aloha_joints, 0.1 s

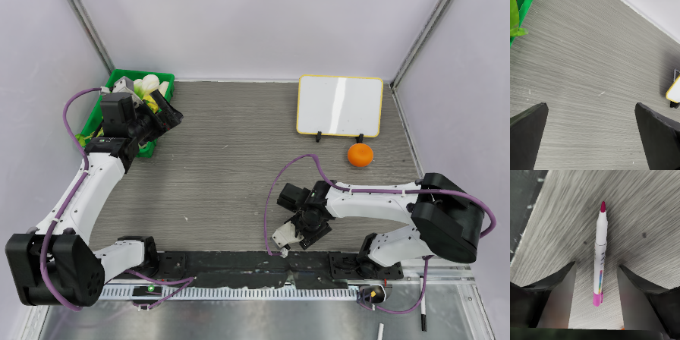R joints 59 81 36 -45 0 -66, 118 -168 15, -1 0 -100, 82 57 -1, 44. L joints -1 65 48 -13 6 -33, 355 264 218, 87 -12 -48, 17 -84 51, 89. Camera -155 20 836, 50 -1 -87, 0 -100 1
[-0.012, 1.126, 0.842, -0.222, 0.097, -0.567, 1.00, 1.033, 1.416, 0.625, -0.793, -0.007, -1.148, 0.49]

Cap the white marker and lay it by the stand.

[-0.012, 1.126, 0.842, -0.222, 0.097, -0.567, 1.00, 1.036, 1.416, 0.616, -0.789, 0.009, -1.140, 0.50]
